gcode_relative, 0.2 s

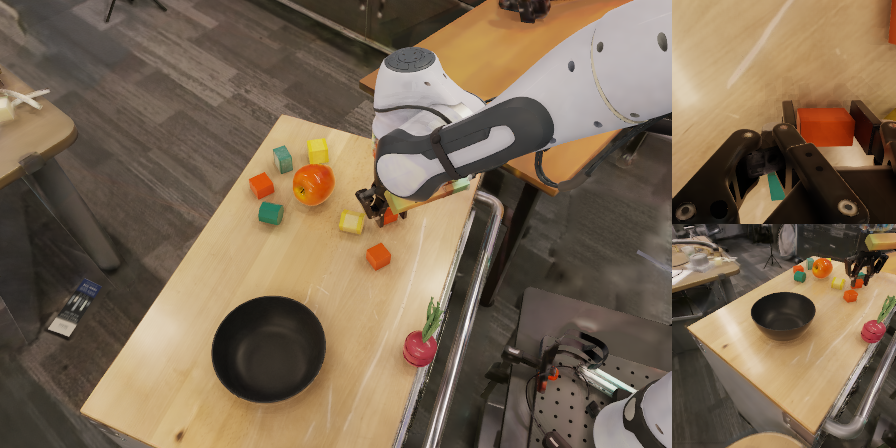R 497 -209 23, -2 0 -100, 69 73 -1, 45. Camera 371 396 817, 22 -56 -80, -93 -36 0

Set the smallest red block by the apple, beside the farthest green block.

G91 G1 X0.2 Y0.3 Z0.2 A0.2 B0.1 C0.0 S4.3
